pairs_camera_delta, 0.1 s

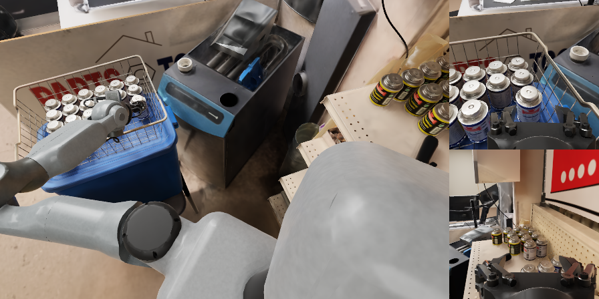R 714 209 369, -1 -71 70, 100 -2 0, 89. L -355 -181 1069, -9 -33 94, 99 -11 5, 67. Camera 714, 0 -48 -88

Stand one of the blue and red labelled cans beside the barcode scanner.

L: position x=-10 y=-12 z=+30 rotation rx=-0.2 ry=-0.6 rz=+0.3 grip=-5
